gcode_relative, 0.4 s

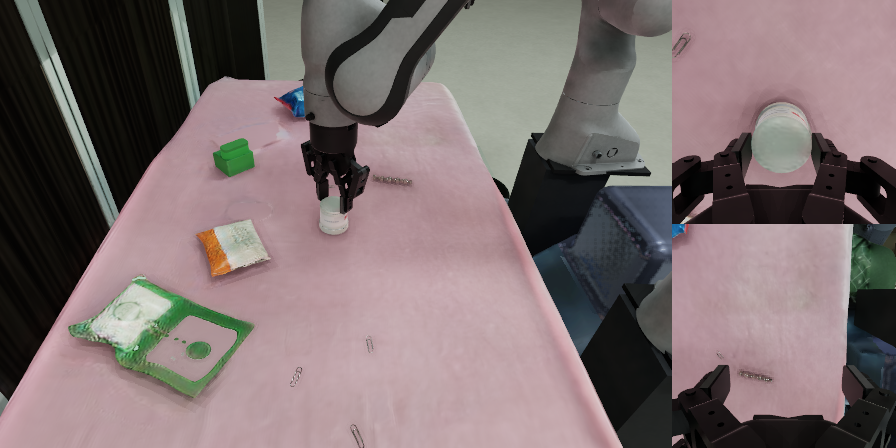R 336 -249 311, 2 -1 -100, -100 -2 -2, 85. L 522 45 64, 0 0 -100, -76 66 0, 46. Camera 481 653 507, 5 -77 -64, -100 -6 0

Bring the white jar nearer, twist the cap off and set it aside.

T1 G91 G1 X5.6 Y11.9 Z-12.7 A-0.6 B4.7 C-6.4 S85.0
T2 G91 G1 X-0.4 Y0.1 Z14.8 A0.0 B0.0 C0.0 S6.1
